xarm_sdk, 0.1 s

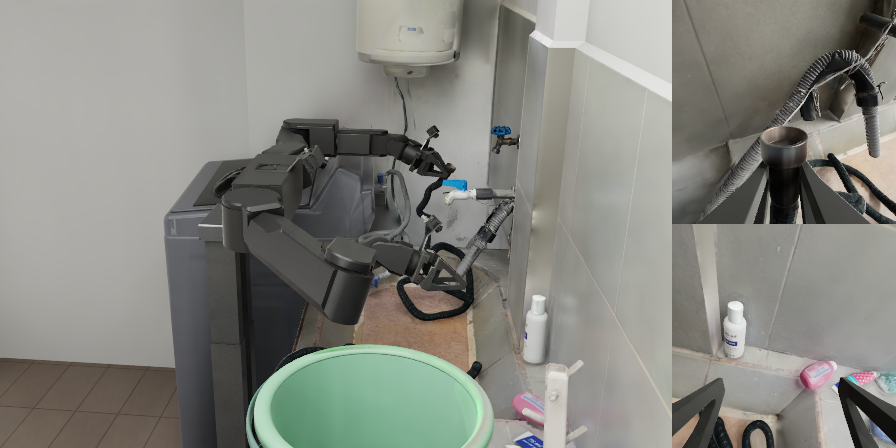R 540 -227 223, 94 -1 -34, 9 -96 26, 90. L 526 462 251, 84 -39 -37, -39 -92 7, 21. Base. Camera 462 -1588 834, -12 93 -34, 99 12 0
right.set_servo_cartesian([539.6, -227.4, 223.3, 142.5, -64.4, 39.9])
right.set_gripper_position(762)
left.set_servo_cartesian([526.0, 462.3, 251.0, 169.0, -67.7, -12.7])
left.set_gripper_position(177)
base.move(0.0, 0.0, 0.0)

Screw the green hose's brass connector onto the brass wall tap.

right.set_servo_cartesian([539.7, -227.4, 223.6, 142.3, -64.5, 40.1])
right.set_gripper_position(769)
left.set_servo_cartesian([538.2, 487.3, 251.2, 167.4, -66.5, -10.9])
left.set_gripper_position(0)
base.move(-0.2, 0.0, 0.0)
